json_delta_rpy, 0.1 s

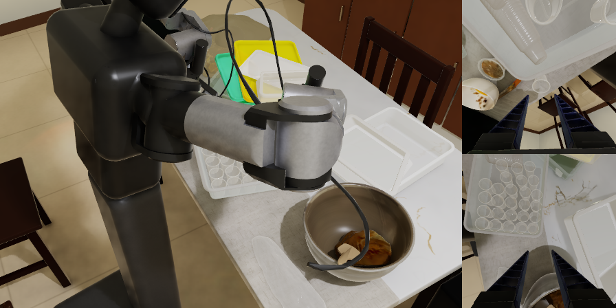R 327 -241 166, 23 37 -90, 95 -30 12, 49. L 222 193 76, -10 14 -98, -77 -64 -1, 55. Camera -289 -807 978, 42 58 -70, 81 -59 -1

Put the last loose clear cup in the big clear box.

{"right": {"grip": 0.46}, "left": {"position": {"x": -0.8, "y": 0.5, "z": -2.2}, "rotation": {"roll": 0.0, "pitch": 0.2, "yaw": 0.0}, "grip": 0.54}}
